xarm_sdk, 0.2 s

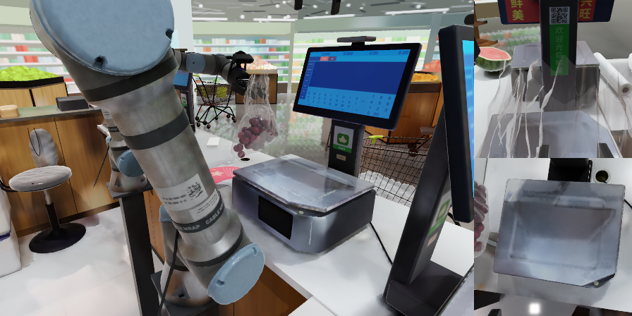R 305 -379 610, 23 25 -94, 19 -96 -20, 87. L 409 -54 393, -3 -94 -35, -100 3 1, 36. Camera -193 -830 522, 51 79 -35, 84 -55 -1
right.set_servo_cartesian([305.3, -378.8, 610.0, -167.7, -15.6, 7.6])
right.set_gripper_position(846)
left.set_servo_cartesian([409.2, -53.7, 392.8, 177.9, -69.6, -89.9])
left.set_gripper_position(352)

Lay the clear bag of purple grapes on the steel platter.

right.set_servo_cartesian([305.2, -378.7, 610.0, -167.7, -15.6, 7.5])
left.set_servo_cartesian([409.1, -77.7, 389.5, 179.0, -69.9, -91.3])
left.set_gripper_position(348)
